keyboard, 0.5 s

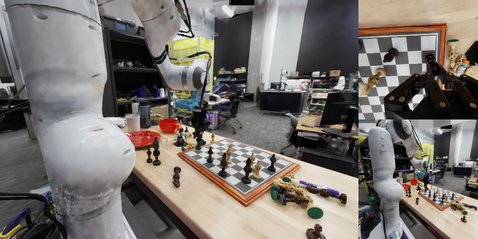R 93 256 687, -1 100 -1, -48 0 88, 16. Camera 361, 0 25 97, 100 1 0

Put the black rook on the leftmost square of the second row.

> f9 s1 x16
